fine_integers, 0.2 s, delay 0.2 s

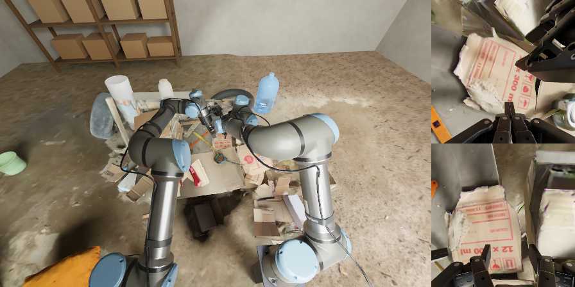R 717 -175 38, 3 16 -99, -13 -98 -16, 59. L 727 -69 53, -26 -34 -91, -88 -31 37, 0. Camera -63 -51 897, 65 -2 -76, -6 -100 -2
71716,-17528,3815,-29767,2038,-223,5939,72695,-6906,5294,22401,-15130,-417,33

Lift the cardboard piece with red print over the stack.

70992,-17132,2271,-29771,2044,-206,5903,72668,-6903,5260,22400,-15124,-436,0
